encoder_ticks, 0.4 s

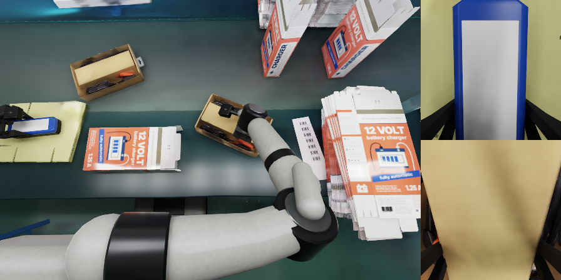R joints -43 76 -62 -98 9 32 -48, 374 -411 60, 2 -1 -100, 90 -43 2, 79. L joints -30 76 -43 -80 9 -15 -62, 389 421 63, 4 -36 -93, -99 -11 0, 64. Camera 130 -278 788, 26 0 -96, -1 -100 -1
1555,2909,1345,928,2148,2416,1497,79,1708,2911,1562,1140,2146,1877,1340,64

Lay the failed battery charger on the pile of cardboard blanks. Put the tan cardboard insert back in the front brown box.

1555,2908,1348,934,2145,2412,1494,70,1708,2910,1563,1142,2146,1879,1335,55
